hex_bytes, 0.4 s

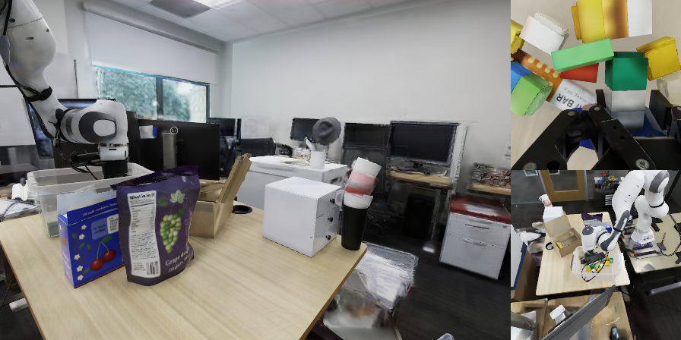R -451 315 794, 0 100 0, 31 0 95, 50. Camera 351, 1 21 98, 100 -4 0

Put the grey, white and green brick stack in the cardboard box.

80080F80F800800800E47
